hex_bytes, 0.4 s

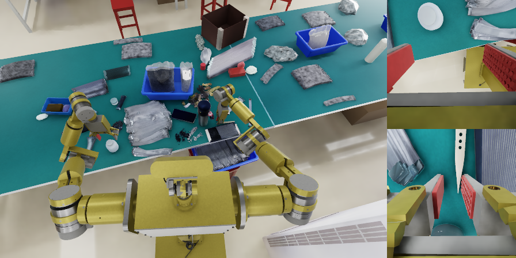R 172 1217 778, -8 100 5, 13 6 -99, 22. L -463 1015 536, 0 100 1, 100 -1 4, 81. Camera 1235, 0 86 51, 100 0 0

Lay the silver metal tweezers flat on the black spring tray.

9967D27F87FC7FD895BDD800800800800800800015
